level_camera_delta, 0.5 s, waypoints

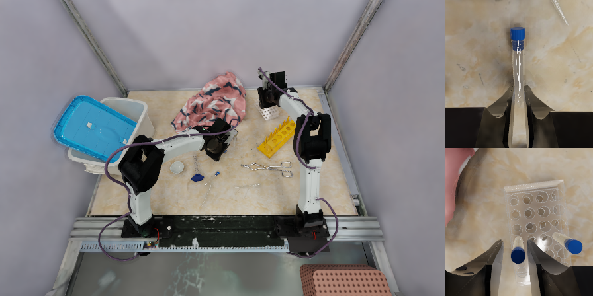R 184 787 690, -22 72 66, 95 0 32, 26. L -51 837 415, 24 93 26, 74 0 -67, 10. Camera 859, -3 87 48, 100 3 0

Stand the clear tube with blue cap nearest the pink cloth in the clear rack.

R490450440494498510518 L500470500506503490490
